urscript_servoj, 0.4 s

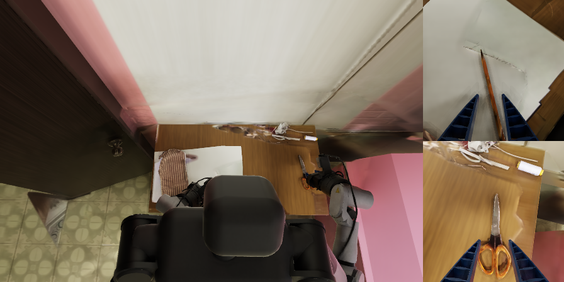R joints 19 -34 -26 -116 126 -71 63, 285 -408 79, 48 13 -87, 26 -96 0, 41. L joints 25 17 -31 -132 -167 -63 -66, 204 55 31, 39 -41 -82, -73 -69 0, 32. Camera 41 23 1220, 32 2 -95, 2 -100 -1
servoj([0.3331, -0.5906, -0.4548, -2.0275, 2.1939, -1.2468, 1.1004]) # right
rq_move(152) # right
servoj([0.4330, 0.2949, -0.5446, -2.3033, -2.9195, -1.0996, -1.1552]) # left
rq_move(174) # left

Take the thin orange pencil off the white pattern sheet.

rq_move(149) # right
servoj([0.4036, 0.3254, -0.5718, -2.2667, -2.9293, -1.0634, -1.2029]) # left
rq_move(175) # left
